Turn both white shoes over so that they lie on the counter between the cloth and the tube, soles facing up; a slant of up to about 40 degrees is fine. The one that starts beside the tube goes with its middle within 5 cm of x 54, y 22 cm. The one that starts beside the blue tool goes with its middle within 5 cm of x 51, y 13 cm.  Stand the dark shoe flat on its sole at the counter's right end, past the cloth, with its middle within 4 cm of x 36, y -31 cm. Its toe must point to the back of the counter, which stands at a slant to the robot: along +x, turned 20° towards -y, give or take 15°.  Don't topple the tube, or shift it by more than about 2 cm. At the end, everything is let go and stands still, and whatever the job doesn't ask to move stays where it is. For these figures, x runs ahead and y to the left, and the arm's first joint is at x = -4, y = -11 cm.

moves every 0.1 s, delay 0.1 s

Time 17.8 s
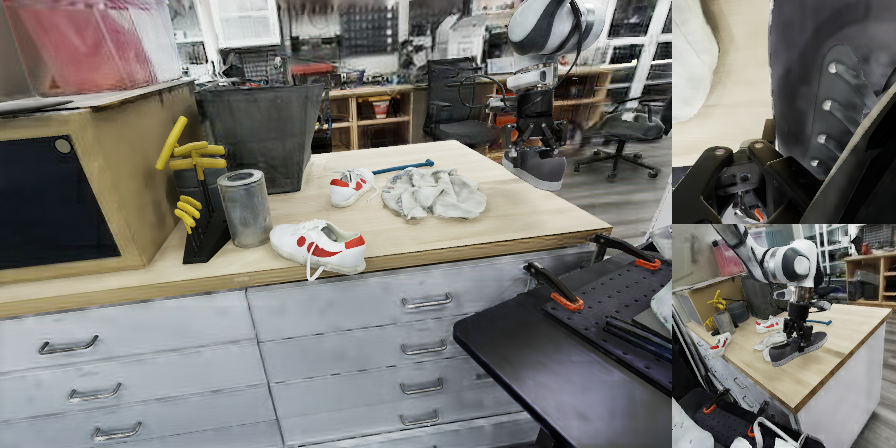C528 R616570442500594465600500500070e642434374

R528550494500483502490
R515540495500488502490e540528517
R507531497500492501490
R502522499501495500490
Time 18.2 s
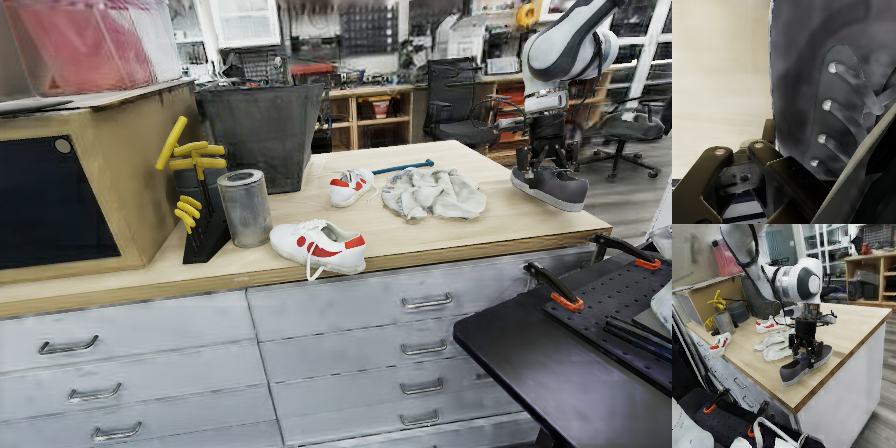C528 R624582440505594465599501515070e654441379

R501517502
R502510502e518514504
R503506502501501497490e515511502
R503504501501502497490
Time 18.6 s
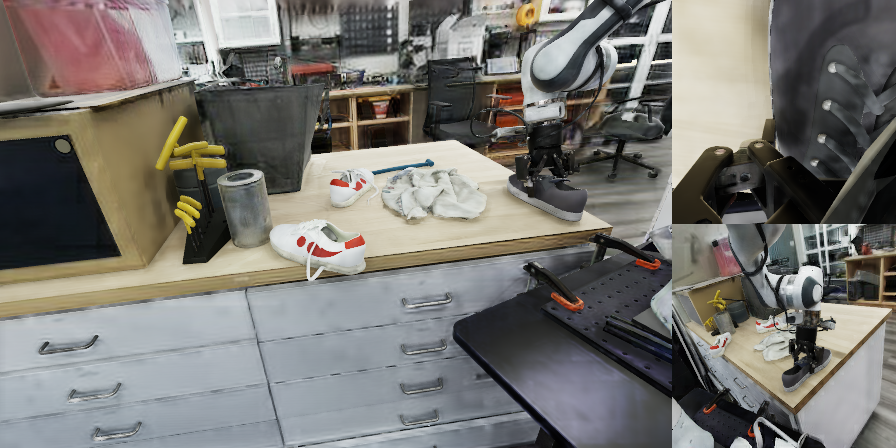C528 R624587440504594466598503519070e659445381

R504502499500502497490
R504501498500502497490
R504500497499502496490
R503500497499501497490
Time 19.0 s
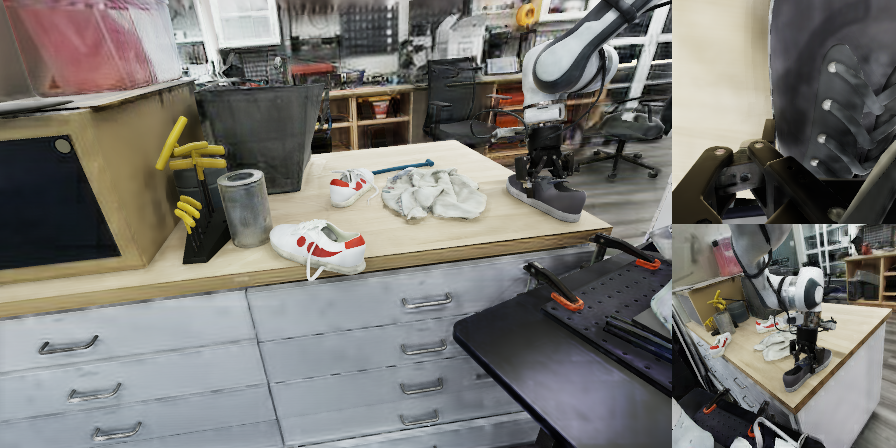C528 R624588441504594467598503519070e662447382

R502500498
hold
hold
hold
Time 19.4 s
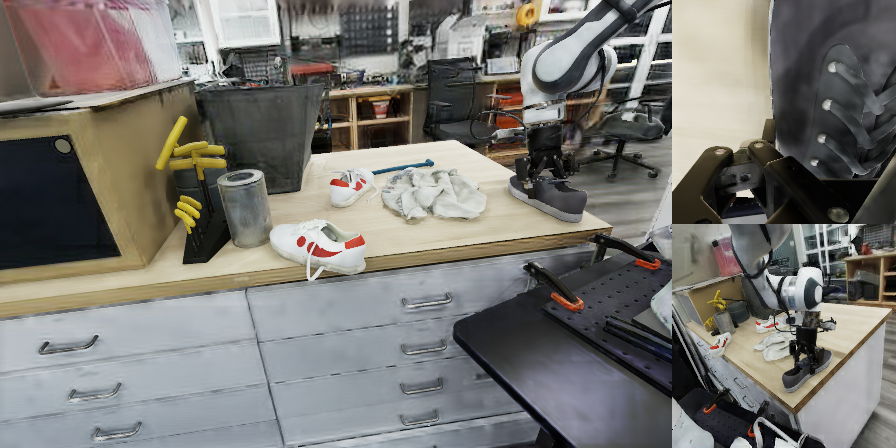C528 R625588440506594466598501518070e662447382

hold
R500500500500500500518
R500500500500500500518
R500500500500500500518
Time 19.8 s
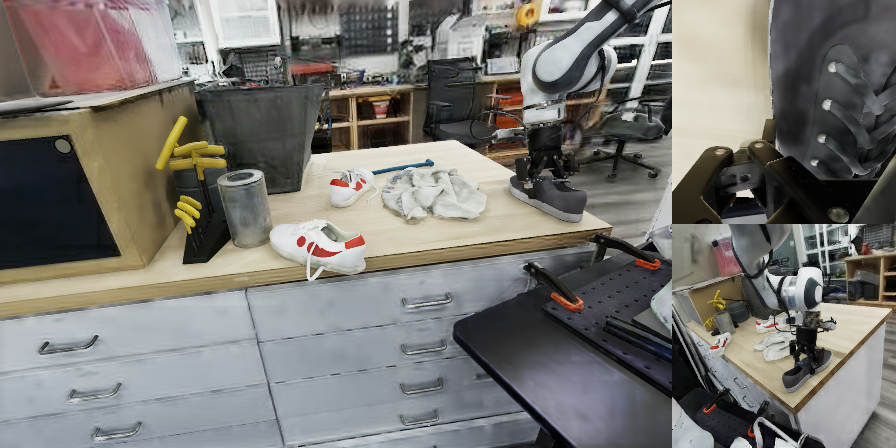C528 R625588440506594466598501518073e662447382

R500501499500500500511
R500501498
R500502498
R500502498
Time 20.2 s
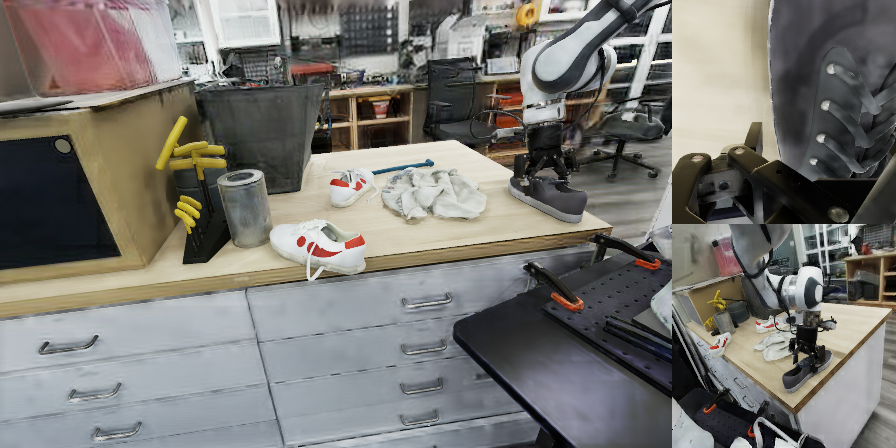C528 R625588440506594466598501518088e662447382

R500502498
R500502498
R500501498
R500501498
R500501498
R501501498
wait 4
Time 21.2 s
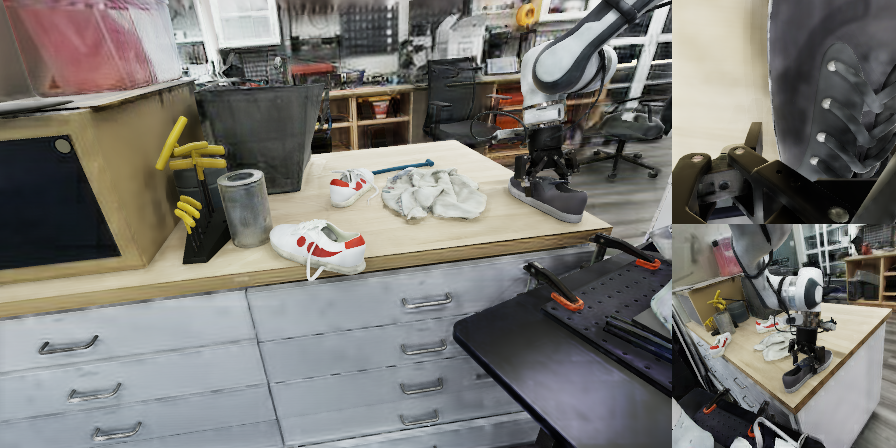C528 R625588440506594466598501518088e662447381

R497479506
R495457511
R486439515501504499500
R480427518501507499500e491479476
R458438516503518497500e489483485
R437454513504529497500
